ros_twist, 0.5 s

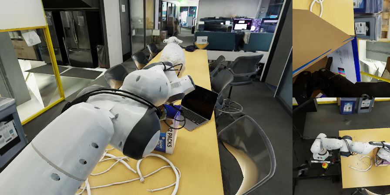R 766 34 228, 2 82 -57, 8 57 82, 88. Camera -7 -272 706, 85 27 -44, 30 -95 -1

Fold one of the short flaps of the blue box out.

twist: {linear: {x: 0.003, y: 0.015, z: -0.074}, angular: {x: 0.00, y: 0.00, z: 0.00}}
gripper: {position: 0.088}
